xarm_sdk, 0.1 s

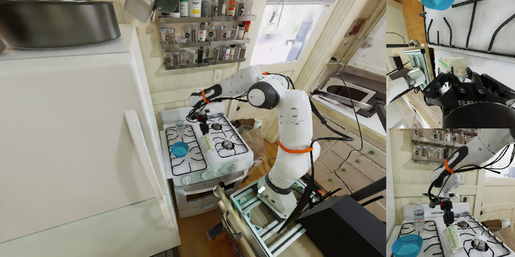R 487 175 74, -53 7 -84, 84 -11 -54, 43. Camera -121 582 799, 67 -33 -67, -44 -90 1
arm.set_servo_cartesian([486.7, 174.6, 74.2, -147.5, 0.3, 82.5])
arm.set_gripper_position(425)

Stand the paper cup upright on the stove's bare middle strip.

arm.set_servo_cartesian([476.2, 167.0, 78.0, -152.4, 0.2, 82.0])
arm.set_gripper_position(34)
